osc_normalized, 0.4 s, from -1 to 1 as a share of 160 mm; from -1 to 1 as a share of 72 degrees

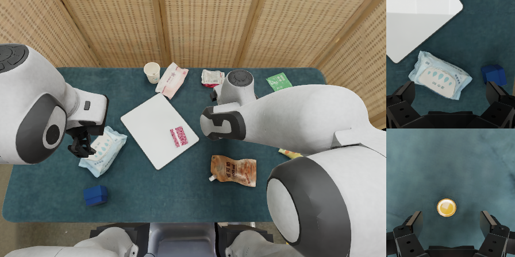R 478 -160 55, -1 -3 -100, 36 -93 2, 68. L 328 255 296, -1 1 -100, -100 -2 1, 85. Camera 137 -18 867, 36 -1 -93, 2 -100 2

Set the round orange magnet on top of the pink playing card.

[0.001, 0.008, -0.001, -0.003, 0.000, -0.002, -0.61, 0.000, 0.000, 0.000, 0.000, 0.000, 0.000, -1.00]
